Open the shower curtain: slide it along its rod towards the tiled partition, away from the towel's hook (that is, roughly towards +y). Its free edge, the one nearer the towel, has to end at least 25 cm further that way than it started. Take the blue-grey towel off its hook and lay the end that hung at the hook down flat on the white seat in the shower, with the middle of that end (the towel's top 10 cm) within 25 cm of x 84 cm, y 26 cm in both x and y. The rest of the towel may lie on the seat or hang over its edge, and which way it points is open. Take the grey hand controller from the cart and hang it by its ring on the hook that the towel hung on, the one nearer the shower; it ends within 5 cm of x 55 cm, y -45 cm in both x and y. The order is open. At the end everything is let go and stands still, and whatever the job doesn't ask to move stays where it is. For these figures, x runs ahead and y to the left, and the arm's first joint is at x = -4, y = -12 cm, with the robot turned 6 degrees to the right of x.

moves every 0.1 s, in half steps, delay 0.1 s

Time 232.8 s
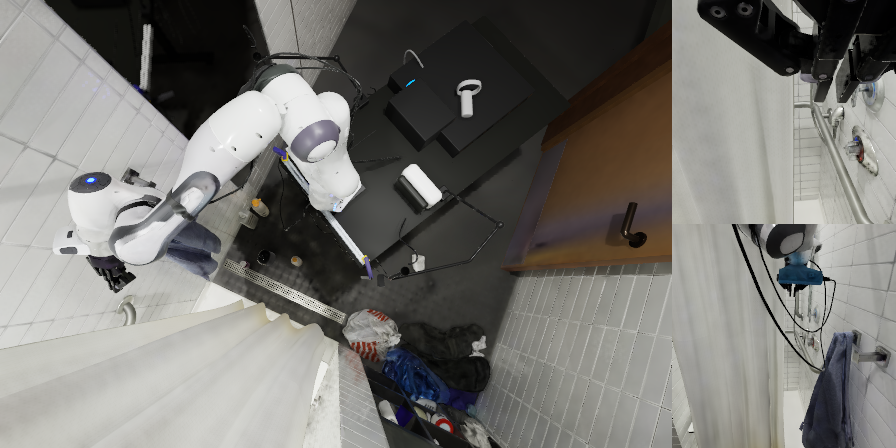C580 R357719245472576441587494451013e480661337

R371464376483478519500
R392474364489476513500
R403482360493476508500
R421488356497478506500
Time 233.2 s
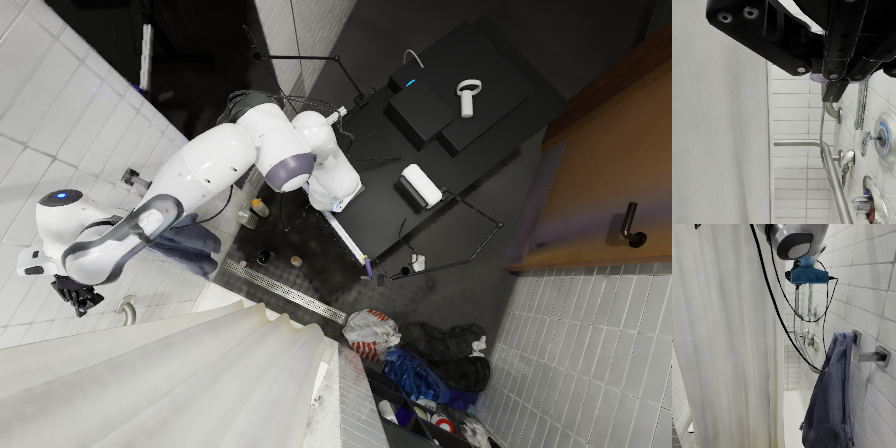C580 R339713227472566430592498461000e466666321

R438490353499478505500
R490492367498480504500
R534490383497484502500
R576488408497488499500
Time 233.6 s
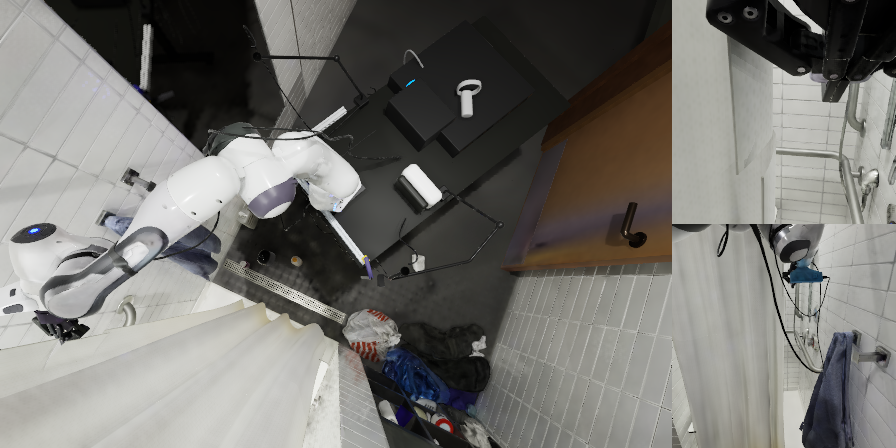C580 R335714207478566428596500471000e456674310

R602482425497492499500
R616482437
R632486449500496500500
R642490457
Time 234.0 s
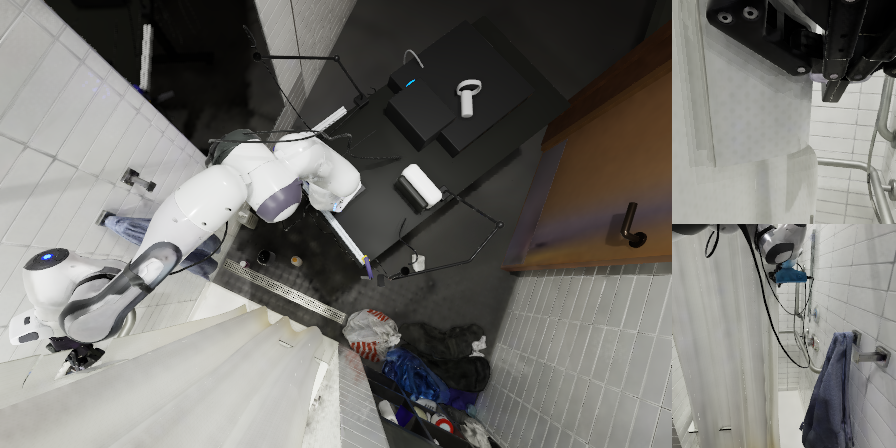C580 R348713194481565426597500476000e459673307

R645492463502496499500
R644494465
R644496465502496499500
R641496465
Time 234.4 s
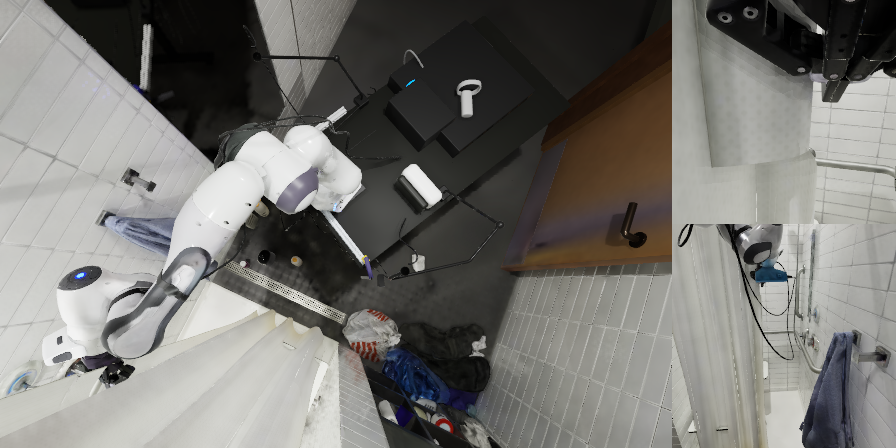C580 R368712185484565425598500478000e467669310

R641496465500496500500
R640496466
R640498466501496502500
R637498465
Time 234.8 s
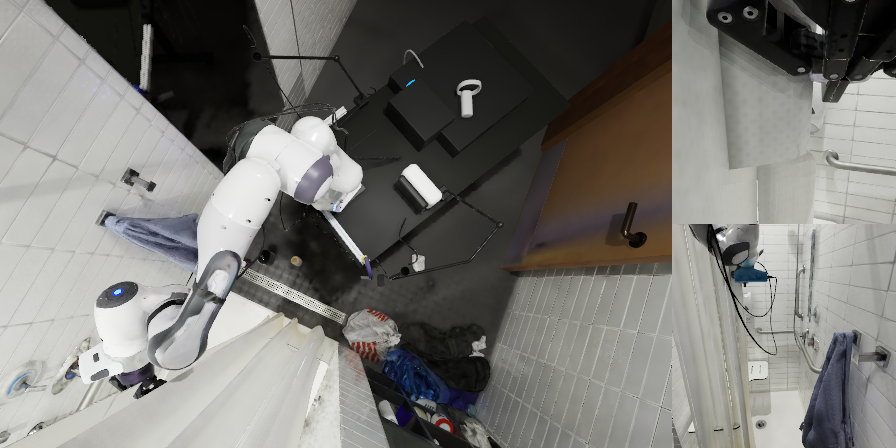C580 R388712176486564425598499481000e474666313

R636498463503496501500
R624498467
R611496473
R588496481500498500500
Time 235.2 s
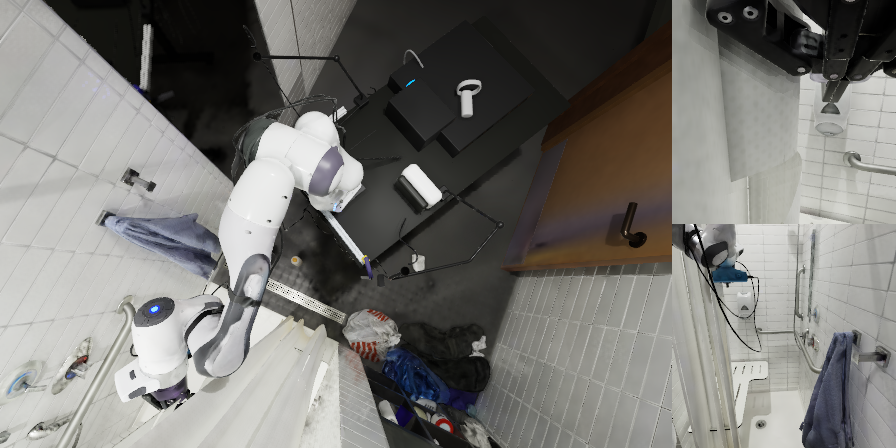C580 R407713169487565425599500483000e479665314

R569496488
R542496497
R525496504
R515496505
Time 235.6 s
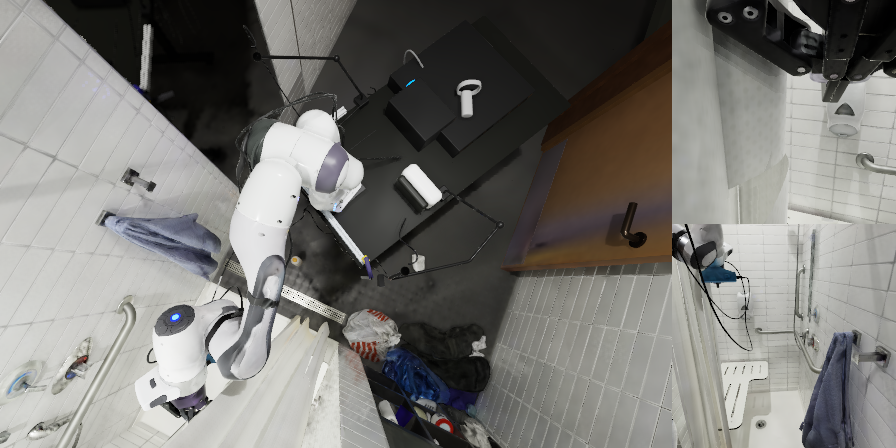C580 R416713166488565425599499484000e481664315

R513496506
R513496506
R513496506
R512496505
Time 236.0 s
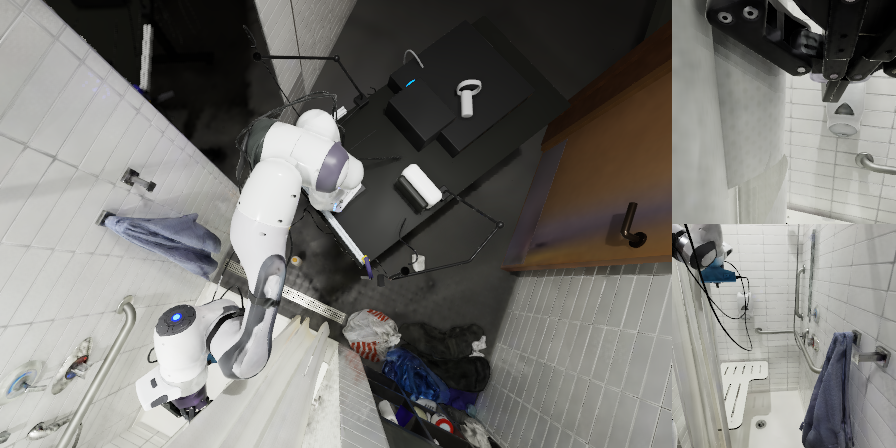C580 R416713166488565425599499484000e481664315

R509496504
R505496501
hold
hold
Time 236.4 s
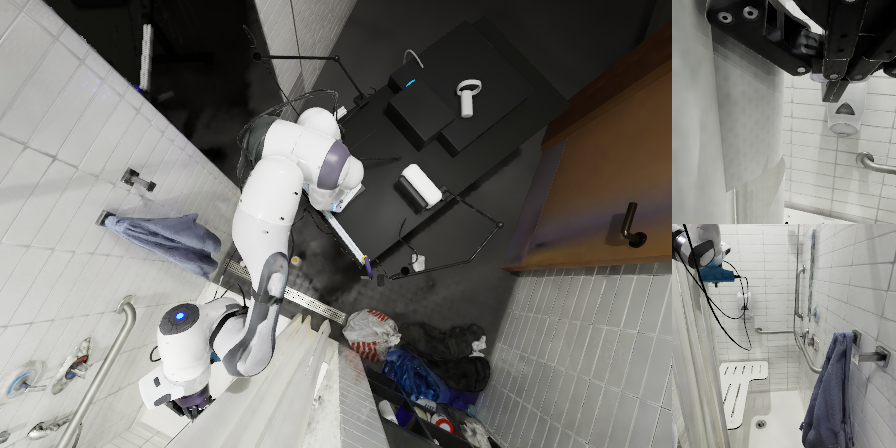C580 R418712167488565425599500484000e481664316

hold
hold
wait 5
R484502516504498500500
R471502533509498499500
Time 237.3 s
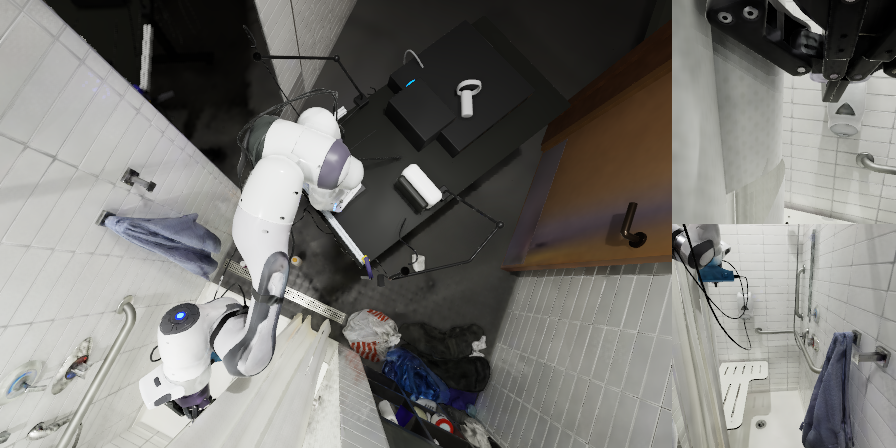C580 R418712167488565425599499484000e481664317

R444502571515496498500
R421500603523494496500
R407498630529488497500
R405496643532484500500
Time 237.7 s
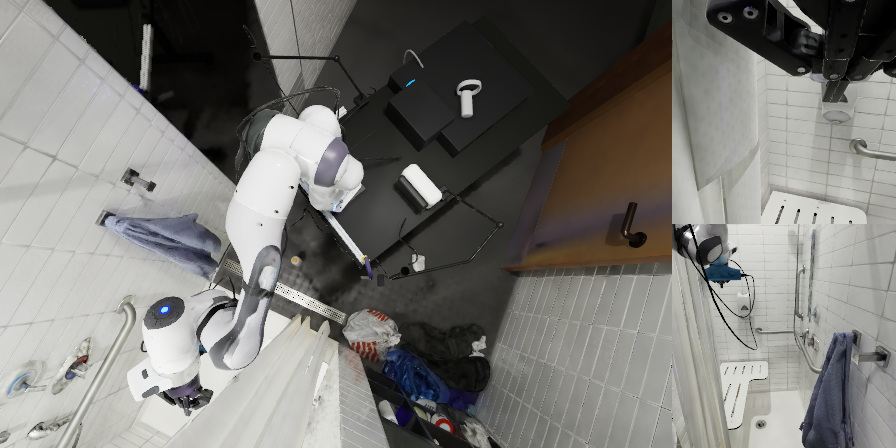C580 R411713175489570430599499484000e481663319

R411494646536476502514
R417494647540470505511
R424494645544462509521
R428494643547456510512
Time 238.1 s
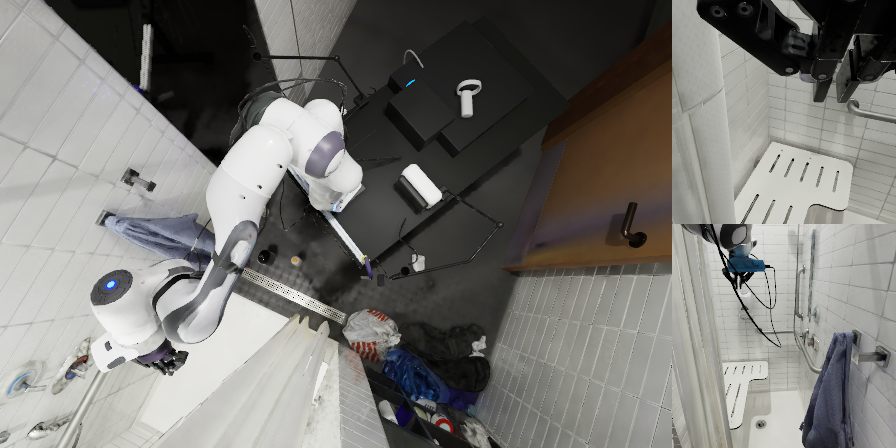C580 R399713195494581441600501491013e480662325

R432494638548452511524
R435494635548450511514
R432496630548448511527
R430498626548448511517
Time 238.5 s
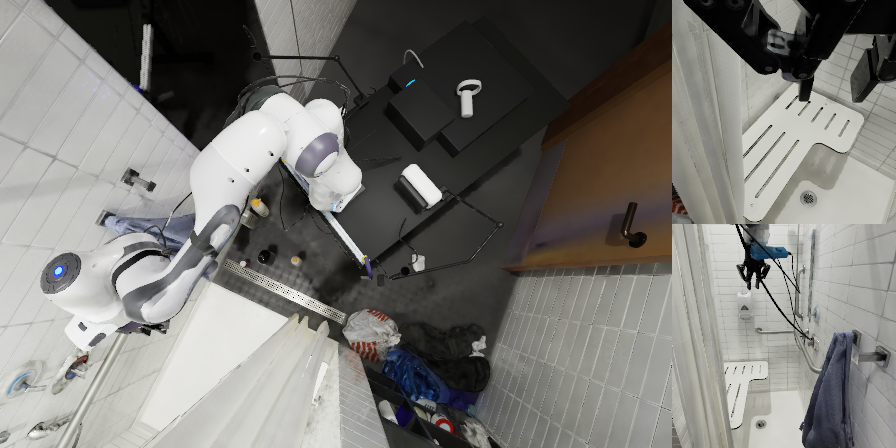C580 R388713222499594465599507515037e477662327

R425500626548448511527
R425502626550448510520
R421510624548446511525
R418518621547446514515
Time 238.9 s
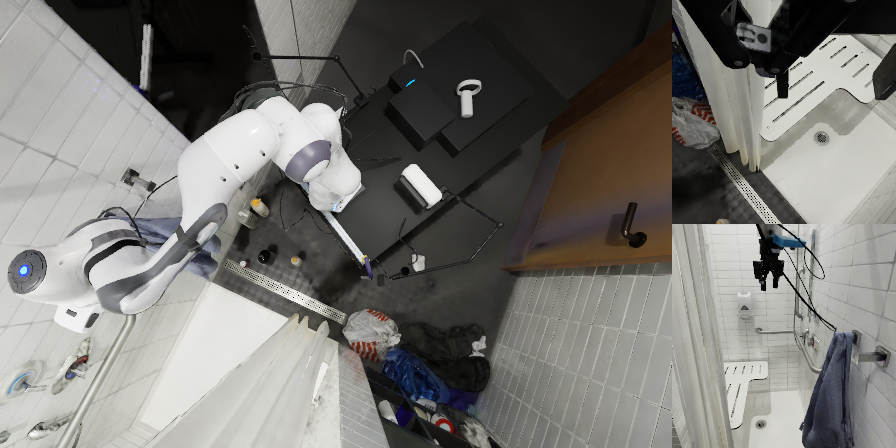C580 R380714241498599487593507537064e474663325

R413532617544446516514
R409544615541446518505
R408562609535444521500
R405578603532444523500
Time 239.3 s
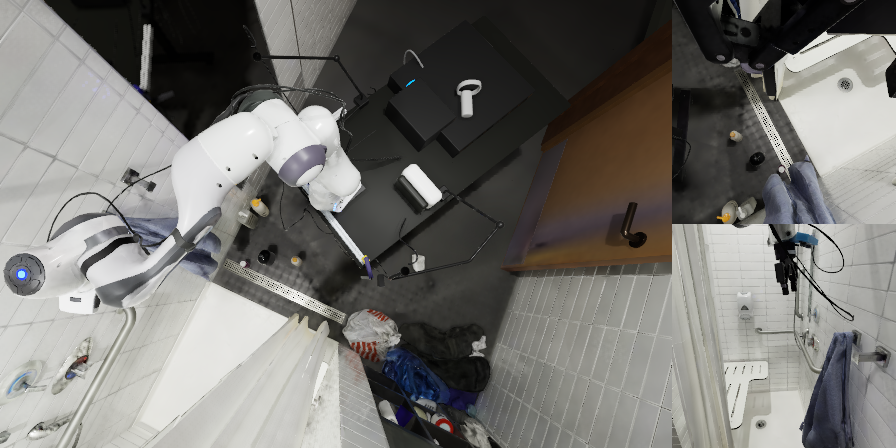C580 R365718262485598511578504562080e472663325

R410588600528444525500
R416590599527444526500
R432578590522450522500
R447568579519456517500
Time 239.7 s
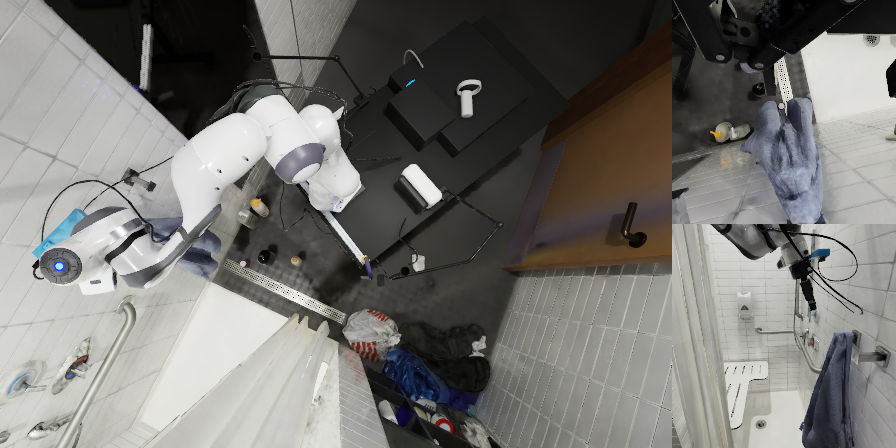C580 R349731276466592522559503580080e472663327

R463550563514464513500
R473536550510470510500
R487520533507480505500
R499508522503486501500
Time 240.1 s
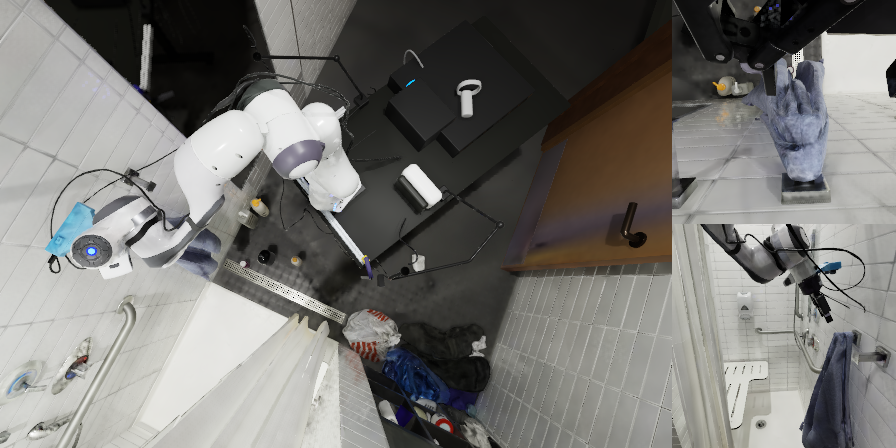C580 R341740284455586523546500589080e472663329

R504500514502492499500
R504496511501494497500
R503496512
R502498511
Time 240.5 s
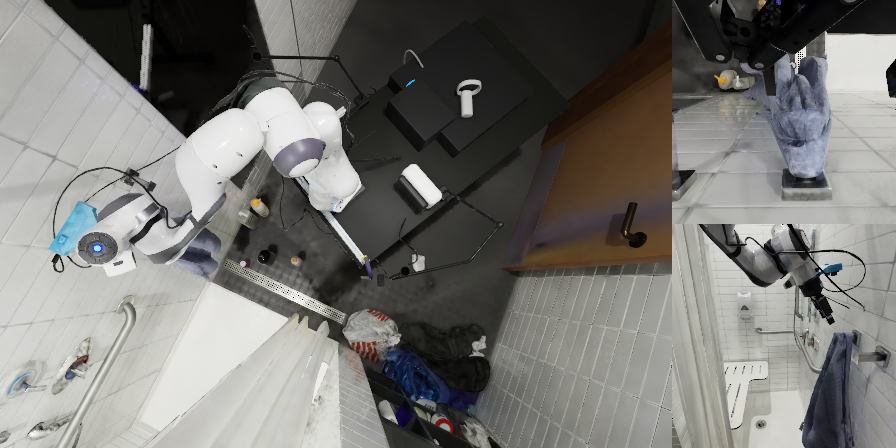C580 R341740285454586522543500590080e473663330

R502498511
R502500508
hold
hold
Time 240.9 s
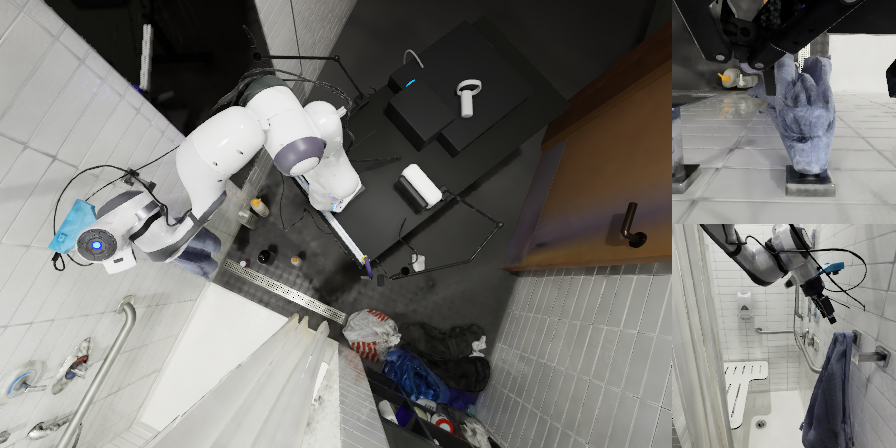C580 R341740287454586522542499591080e473662331

R502502496
R500502496
R500502496
R500502496
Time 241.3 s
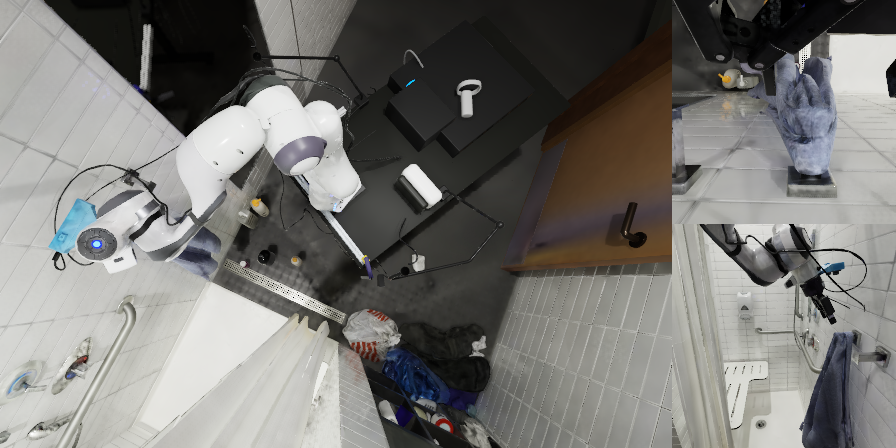C580 R341740287454586522542499591080e473662331

hold
hold
hold
R489518504
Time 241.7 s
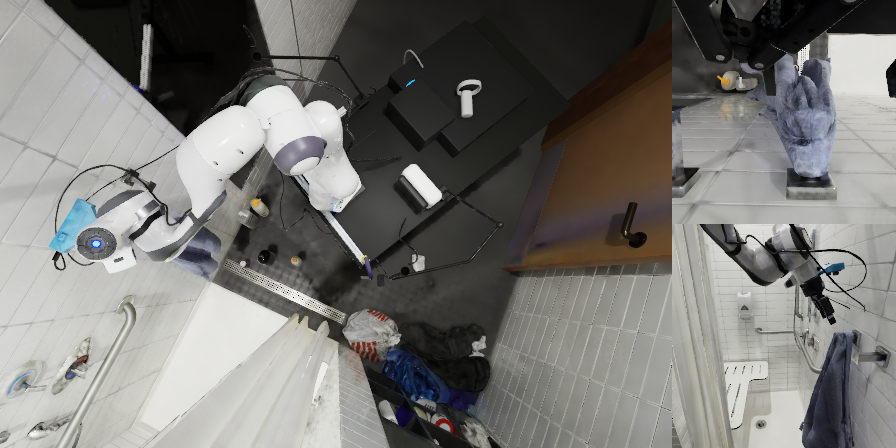C580 R341740287454586522542499591080e473662331

R476536511
R463560519500500500495
R450578526500500500495
R444586528501500502494
R443588526
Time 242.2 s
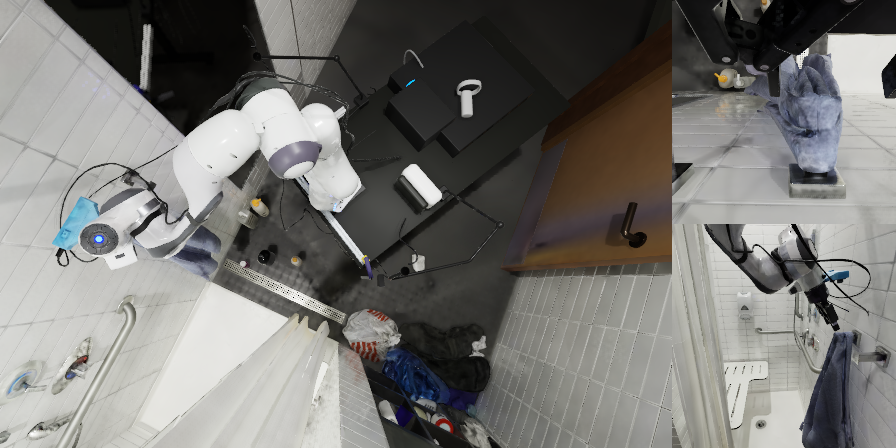C580 R337747290454586521542500591075e470663329

R451574519
R460560514
R473536506
R482518501
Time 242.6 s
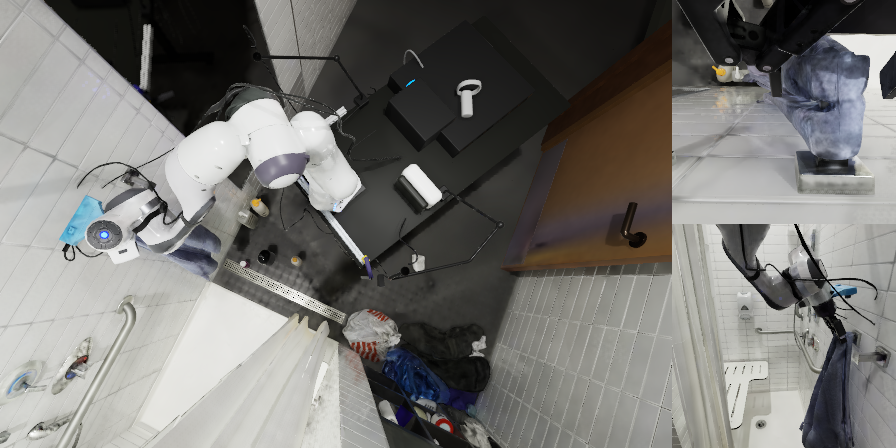C580 R332758293454586521542500591073e464666326

R486504496
R488500495
R489500497500500500460
R489500497500500500460
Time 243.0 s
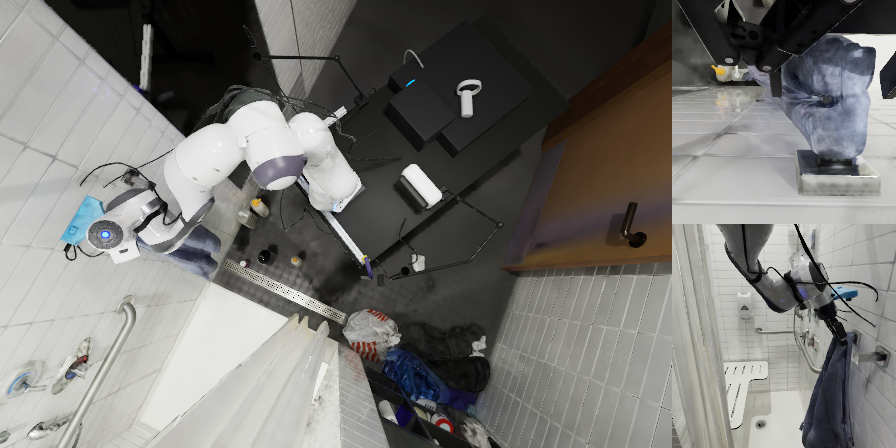C580 R331760294454586521542500591071e463666325

R489500497502500499460
R490502499503500501460
R493502500502500499460
R496504500502500499460
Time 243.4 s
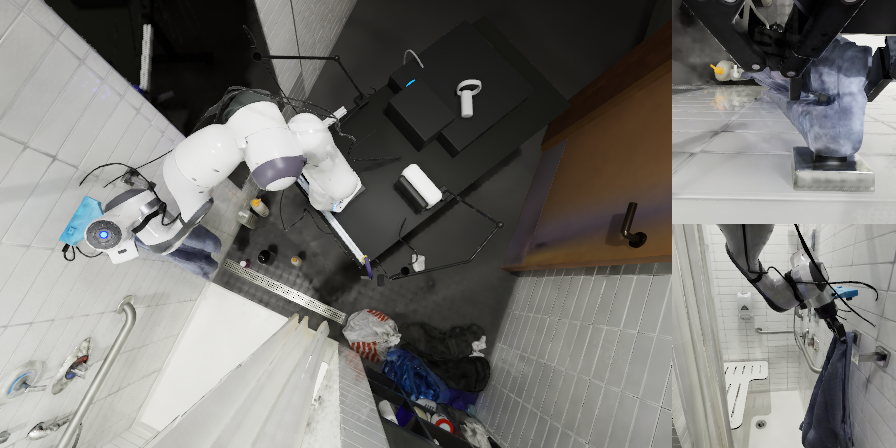C580 R330759293454586521541500591048e463666324

R496504500502500499460
R496504500502500499460
R498502501
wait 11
R500484500
R502466499
R509444495
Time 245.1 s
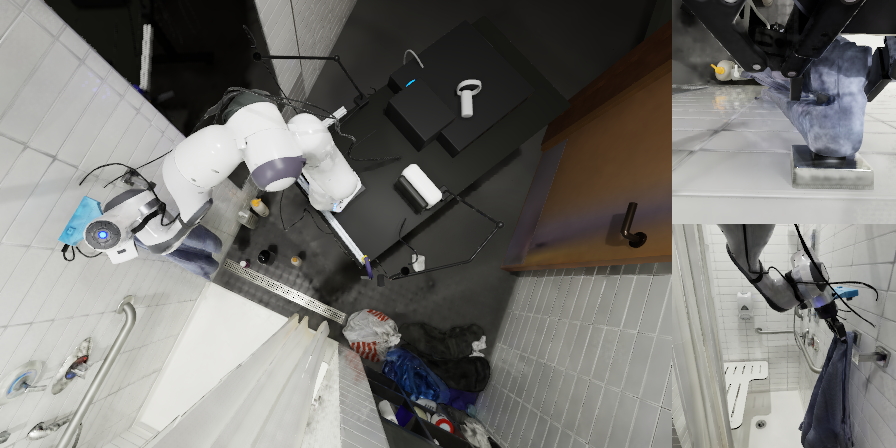C580 R330759293454586521541500591047e463666324

R516424491
R545418474
R573416458
R600422438498500504490
